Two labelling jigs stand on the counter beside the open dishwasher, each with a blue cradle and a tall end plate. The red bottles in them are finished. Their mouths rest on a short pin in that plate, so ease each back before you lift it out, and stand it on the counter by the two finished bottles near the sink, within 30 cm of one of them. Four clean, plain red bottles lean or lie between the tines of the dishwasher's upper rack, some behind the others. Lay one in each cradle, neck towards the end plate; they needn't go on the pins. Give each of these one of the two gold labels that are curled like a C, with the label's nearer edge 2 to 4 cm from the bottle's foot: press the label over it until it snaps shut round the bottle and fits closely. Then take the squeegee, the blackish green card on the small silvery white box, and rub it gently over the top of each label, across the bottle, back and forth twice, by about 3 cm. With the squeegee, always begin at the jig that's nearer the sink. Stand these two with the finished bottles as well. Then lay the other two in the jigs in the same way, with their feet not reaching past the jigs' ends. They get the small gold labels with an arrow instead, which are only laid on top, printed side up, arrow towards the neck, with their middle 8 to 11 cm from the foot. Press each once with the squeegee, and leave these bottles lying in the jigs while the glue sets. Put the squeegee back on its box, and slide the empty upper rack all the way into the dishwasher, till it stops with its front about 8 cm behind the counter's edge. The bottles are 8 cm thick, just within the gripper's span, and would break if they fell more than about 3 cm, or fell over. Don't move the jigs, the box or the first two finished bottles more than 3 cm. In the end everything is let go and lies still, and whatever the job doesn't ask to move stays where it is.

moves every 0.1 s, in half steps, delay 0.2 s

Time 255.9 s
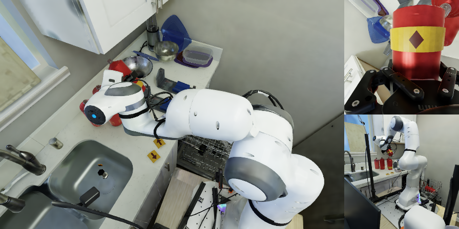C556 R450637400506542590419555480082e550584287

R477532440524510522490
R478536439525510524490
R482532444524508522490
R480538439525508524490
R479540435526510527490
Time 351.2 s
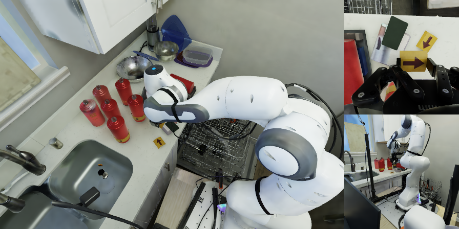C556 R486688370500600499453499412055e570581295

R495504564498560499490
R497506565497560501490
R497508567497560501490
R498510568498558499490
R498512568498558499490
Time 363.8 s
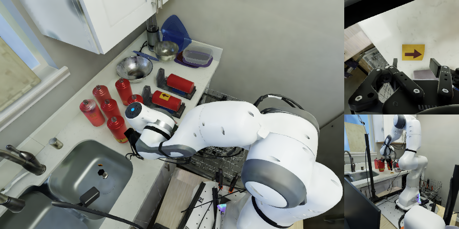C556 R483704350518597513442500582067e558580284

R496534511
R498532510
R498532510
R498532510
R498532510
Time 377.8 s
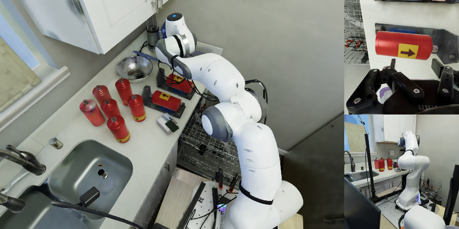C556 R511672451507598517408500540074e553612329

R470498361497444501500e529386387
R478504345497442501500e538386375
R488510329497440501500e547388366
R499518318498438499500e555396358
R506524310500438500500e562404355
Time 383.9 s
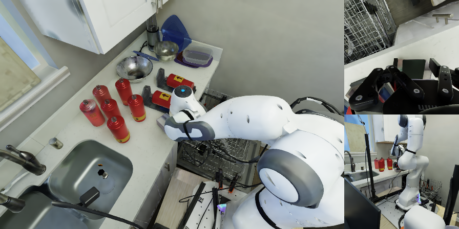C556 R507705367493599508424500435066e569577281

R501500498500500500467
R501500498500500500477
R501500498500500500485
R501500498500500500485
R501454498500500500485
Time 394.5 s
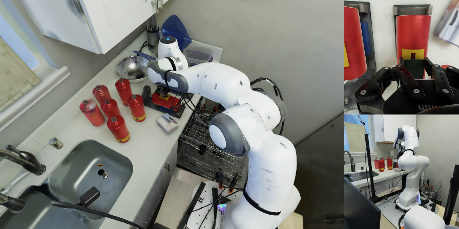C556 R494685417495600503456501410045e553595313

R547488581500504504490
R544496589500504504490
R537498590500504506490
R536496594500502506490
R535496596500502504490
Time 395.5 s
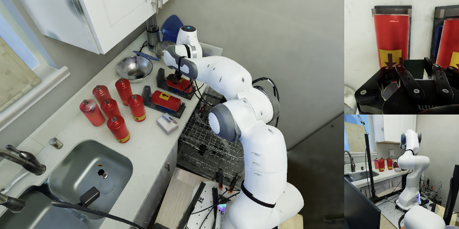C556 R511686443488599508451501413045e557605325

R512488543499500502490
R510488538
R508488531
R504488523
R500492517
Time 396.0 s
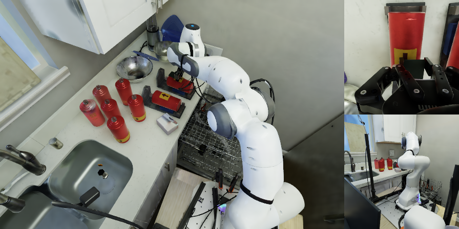C556 R514687450486599509450501414045e558611330

R497496509
R495500507
R496502505
R497496503
R497490503
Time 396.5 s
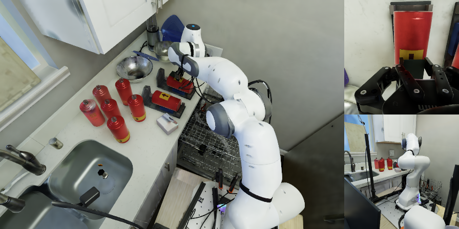C556 R515689453486599509450501414045e558614332

R497484503
R496482505
R496482505
R497484503
R499490502
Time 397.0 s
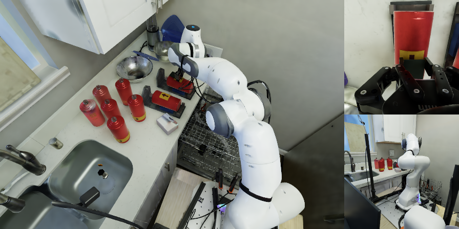C556 R515689453486599508450500413045e558615333

R499494502
hold
hold
hold
R499508497
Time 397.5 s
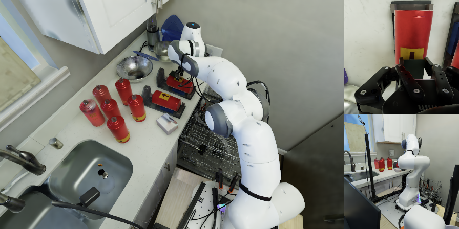C556 R515688454486599508451500413045e557617334

R501512498
R501516498
R503520499
R503522499
R503522499
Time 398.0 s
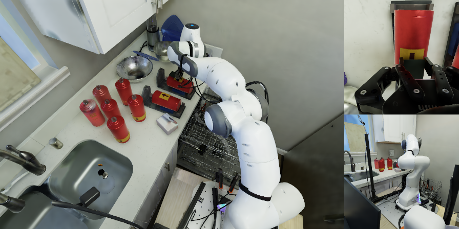C556 R514689453486599507451499413045e557617334

R502516501
R500512500
R500512500
R500512500
R500512500
R500512500
R501512498
R501512496
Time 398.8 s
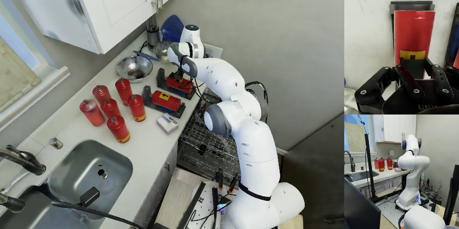C556 R515691453487599507451499413045e557618334

R504512495
R504512495
R504512495
R504512495
R504512495
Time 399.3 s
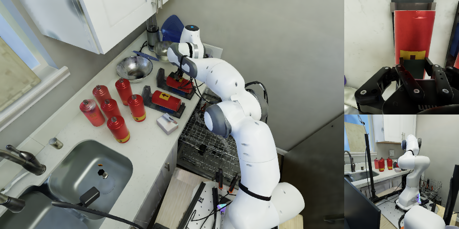C556 R514691454486599508451500413045e557618334

R504512495
R504494495
R504478495
R504462495
R504444495
R505430493
R505420491
R507410464494500498490
R510404438493500495490
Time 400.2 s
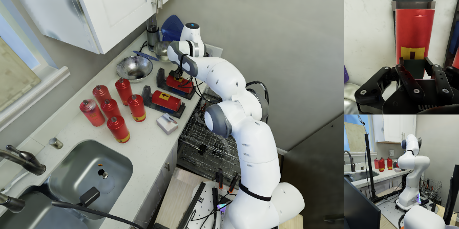C556 R514687455486599509451501413045e557616333

R512424411490500492490
R513448390489498490490
R517472385490500488490
R522488378488500485490
R524492377491500484490
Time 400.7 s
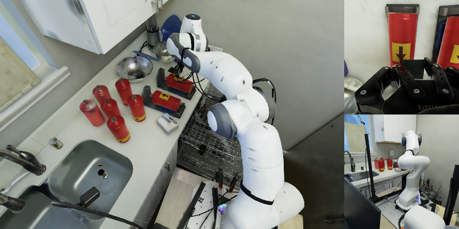C556 R513676447486599506453499412045e558608328

R522494376493500485490
R519490403496502488490
R517490402498502489490
R518492400500504489490
R516494393500504487490
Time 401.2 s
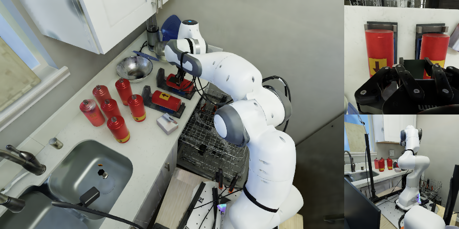C556 R514677430492600499455495411045e559597318

R513496385500506487490
R509496384500508489490
R507496389502508490490
R504500393505512493490
R501504394507514494490
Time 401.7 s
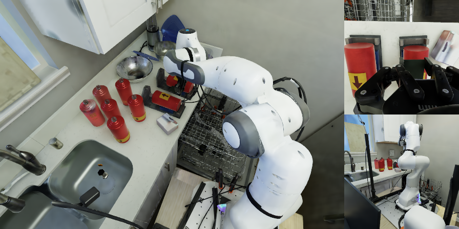C556 R515679412497600495454494411045e561588307

R497508392507516494490
R499504410507514494490
R494506412510518495490
R489510415511522498490
R485516409513526499490
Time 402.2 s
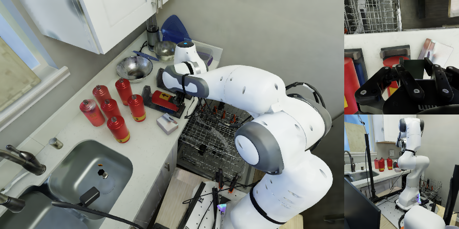C556 R514684395498600494448494415045e564582296

R488508423511522498490
R486510422513524500490
R484512424515526501490
R482516423515528501490
R481522425515526501490
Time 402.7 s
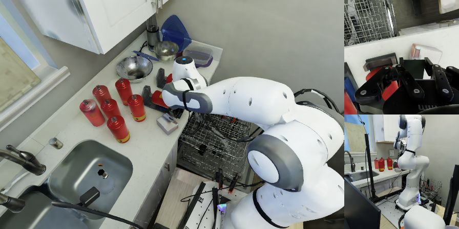C556 R510690381496600497437496422045e567579287

R484524434513522500490
R488522446513520500490
R492516459511516500490
R491506471511512500490
R494502483509508499490
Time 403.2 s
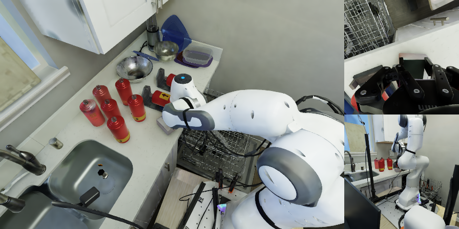C556 R507698370494600501428497431045e569577282

R495498492509504499490
R494496498507504498490
R494496500507502498490
R493498502507502498490
R490502503507502498490
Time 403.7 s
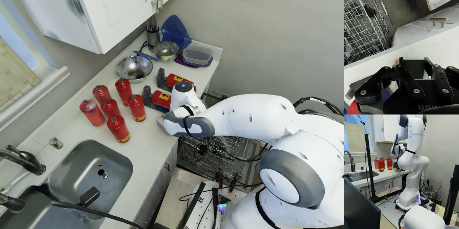C556 R507703366494600503425497434045e569577281

R490504505507502498490
R490500505505502498490
R489496507505500498490
R487490506505500498490
R487490506505500498490
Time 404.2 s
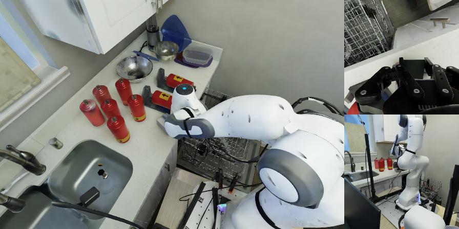C556 R508705366493600504424498435045e569577281

R487490506505500498490
R487490506505500498490
R489490507
R492492505
R495492507
R498494506
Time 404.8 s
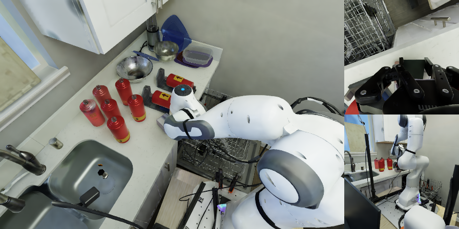C556 R507705366494600506424499435045e569577281

R500496504
hold
hold
R502500501498500499519
R504500501498500499519
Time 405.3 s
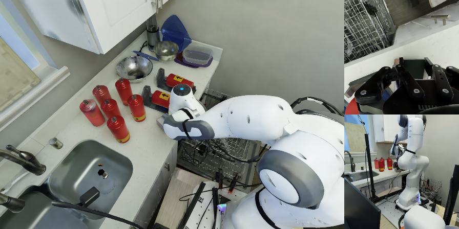C556 R506704366494600507424500435045e569577281

R503500499498500499519
R503500499498500499510
R504454495498500499525
R505408491498500499524
R517368478500500500521
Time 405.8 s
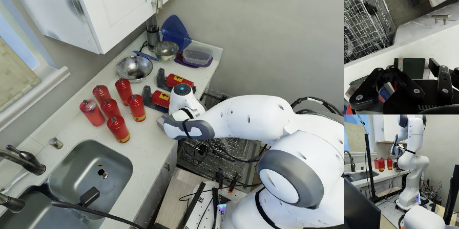C556 R506704367494600507424500435065e570577280

R528342465500500500512
R528380464
R523426468
R515470476
R511498483
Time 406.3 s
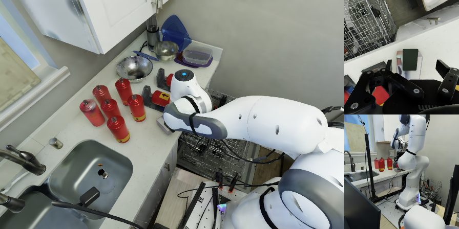C556 R508683365495600507424500435088e575575271

R507508486
R507506488
R503500491
R500496496
R499492497
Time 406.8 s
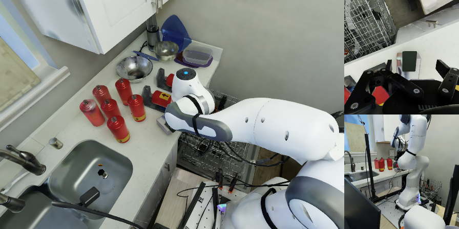C556 R510682363495600506424500435088e577575268

R499494497
R499496497
hold
hold
hold
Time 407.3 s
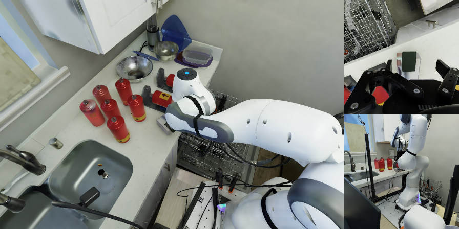C556 R510681363495600506424500435088e578575267

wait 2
R505506510497502501500e495500509
R526522533492508504500e486502527
R560546569484520509500e474504559
R603578613475532514500e465510600
R651608652469546521500e461522646
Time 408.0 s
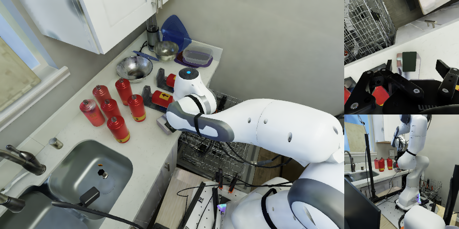C556 R511682364493600505422498437088e578575269

R697636682469558527500e469538687
R648612647478542520500e474536657
R684630647482548521500e496552673
R723650640484558526500e527572685
R674618611490546522500e531562648
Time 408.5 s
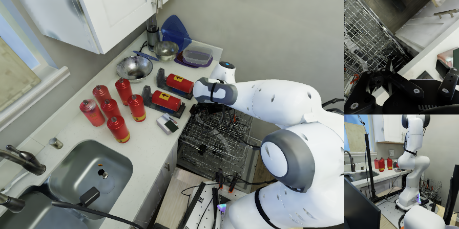C556 R542699384478597492409476465088e576578287

R735646602492554523500e561584657
R659608572495538513500e548566614
R717636559498548516500e577588620
R773662535500558517500e607608619
R723634525501546513500e591592595
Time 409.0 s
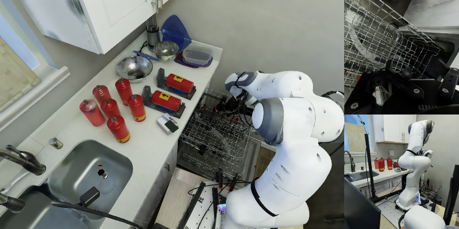C556 R581720399461592496408461497088e584588309

R758656493503550510500e613608587
R752660470504552508500e619616570
R683622478502538505500e589592552
R681624460503536503500e592594540
R654610459504530501500e581586530
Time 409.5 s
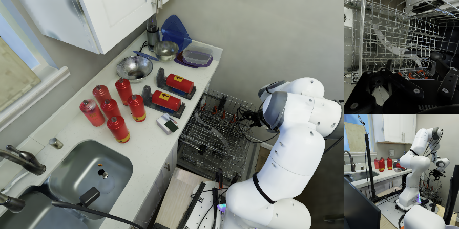C556 R622740397453588511416452524088e600601321

R621590468503524499500e564574524
R578566480501514498500e542556518
R539544497498506499500
R514530509
R504524512
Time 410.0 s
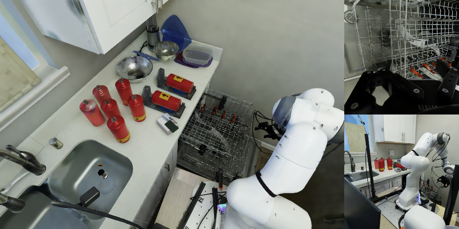C556 R650756387455586523423449539088e614612324

R502522507
R500524504
R501524503
R502518501
R504510501
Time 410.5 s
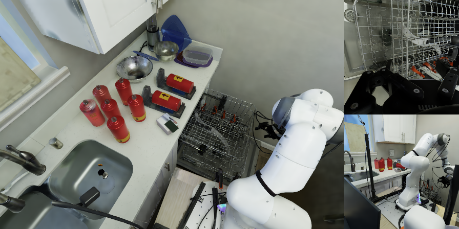C556 R651758388455586523423450539088e615614325

hold
R502496501
R500494500
R499496497
R499496497
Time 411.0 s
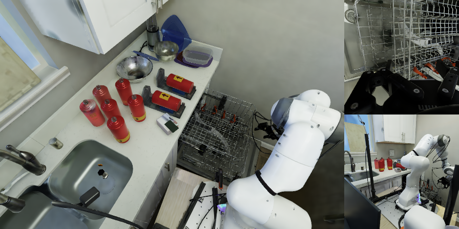C556 R651760389455587523423450540088e615616327

R500496496
R500496496
R500496496
R500496496
R499496497
R486522503500500500460
R473548509500500500460
R465568515500500500460
R464580517501500498466
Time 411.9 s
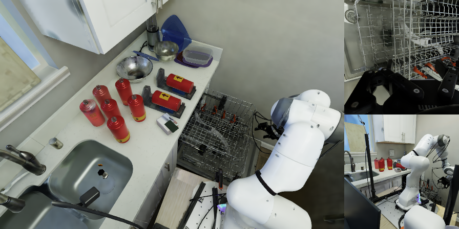C556 R651760389455587523423450540080e615617327

R472580517501500496476
R487562517502498494486
R495552519504498495500
R501544520506498496500
R501542522506498496500
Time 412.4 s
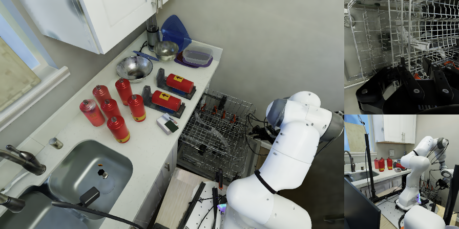C556 R644770390454586521424450542040e615621330

R499540519506498496500
R500540517506498496500
R500538517506498496500
R501538515506498496500
R499538515506498496500
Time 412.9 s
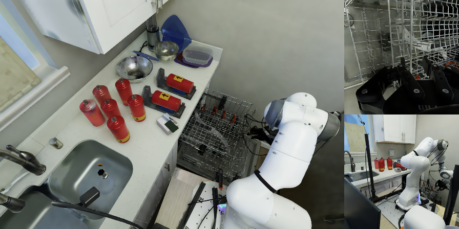C556 R642774391454586521425450542040e615625332

R501532515506498496500
R503528514506498496500
R506522513506498496500
R507520511507498494500
R507518511506498496500
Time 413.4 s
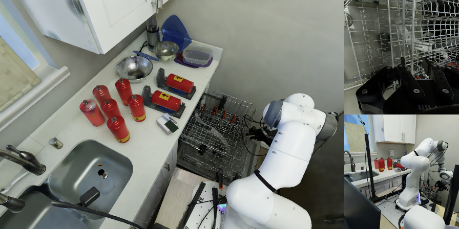C556 R641776392454586521425449542040e615627333

R507518511504498495500
R504516508
R504512506
R503506503
hold
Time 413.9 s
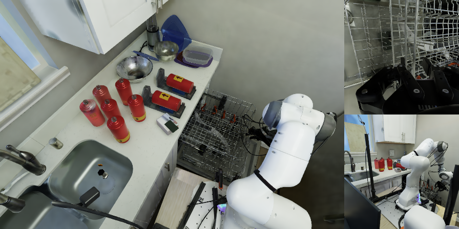C556 R642778393456587522423451541040e615628333

hold
R502496501
hold
hold
hold
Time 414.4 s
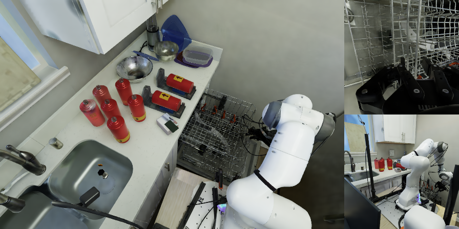C556 R642779394456587522423451540040e615629333

R497498497
R497498497
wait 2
R499498497500500500460
R499498497500500500460
R499498497500500500462
R499498497500500500473
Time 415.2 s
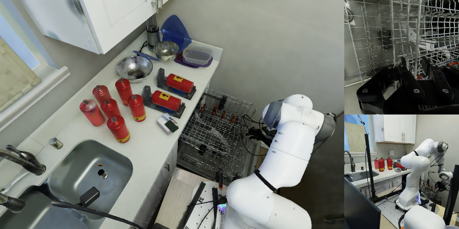C556 R642779394456587523423451541032e616629333

R499498497500500500483
R500498496500500500493
R484500503
R468500512500500500495
R441500527502500505495
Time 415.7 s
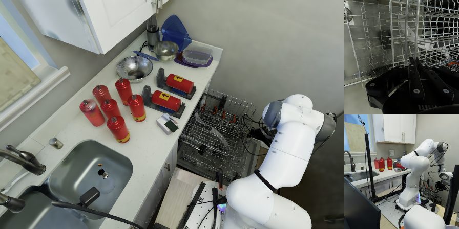C556 R642779394456587523423450540004e616629333

R415500541505500508495
R407498544507500511495
R394498550508500514495
R391498552508500514495
R399498548508502514495
R397498549507502515495
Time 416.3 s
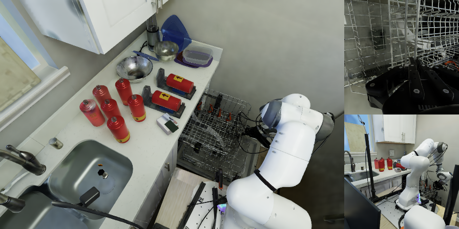C556 R633779398453584525425446539004e615629334

R393498552506500517495
R401498549506500517495
R396498551506500517495
R391498553508500518495
R396498551508498518495
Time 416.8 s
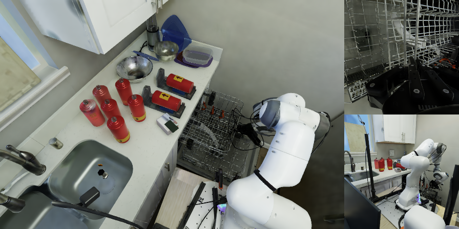C556 R618779406447579530430439537005e613630335

R391498553508498520495
R386498556508498520495
R393498552508498520495
R388498555509498521495
R386498556509498521495
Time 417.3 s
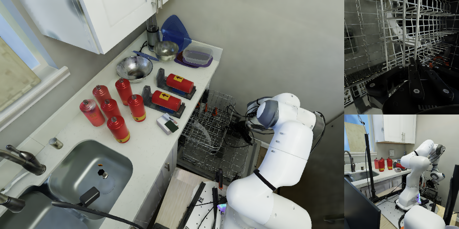C556 R604778414441573535435432534005e611632337

R393498552508498520495
R390498555508498520495
R386498556509498522495
R393498552509498521495
R388498555509498522495
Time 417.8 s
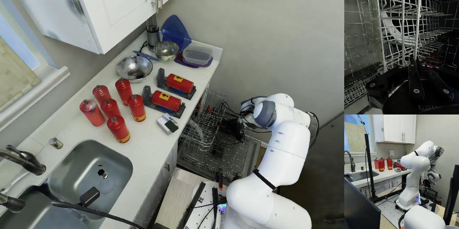C556 R590778421436567538441426531005e610635339

R386498556509498522495
R393498554509498521495
R387498556509498522495
R385496558511498523495
R393498554509498522495
